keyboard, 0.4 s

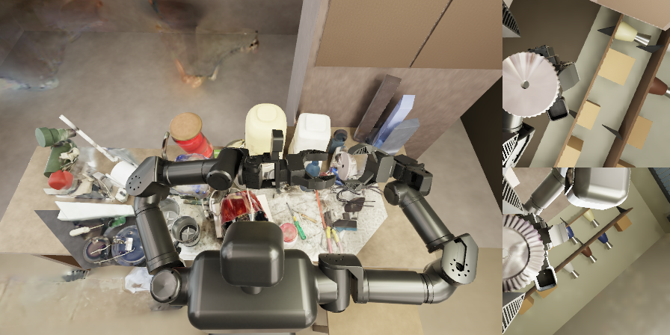R 258 670 373, -95 -27 -17, 10 -76 64, 81. L 240 678 379, 100 -4 4, 2 -38 -92, 94. Camera 1229, 0 87 49, 100 0 0

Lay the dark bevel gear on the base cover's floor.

R> x13 L> d15 r2 w1
